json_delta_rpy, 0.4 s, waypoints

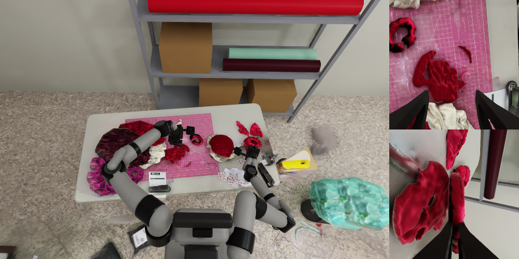R 512 -334 62, 87 -24 -42, 41 -11 91, 5. L 459 109 211, -11 -29 -95, -99 3 11, 51. Camera -91 24 1344, 49 1 -87, 2 -100 0

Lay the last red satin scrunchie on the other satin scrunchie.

{"right": {"position": {"x": 2.3, "y": 1.3, "z": -4.6}, "rotation": {"roll": 0.0, "pitch": -0.5, "yaw": 0.1}, "grip": 0.00}, "left": {"position": {"x": 0.0, "y": 0.1, "z": -0.1}, "rotation": {"roll": 0.0, "pitch": 0.1, "yaw": 0.1}, "grip": 0.58}}
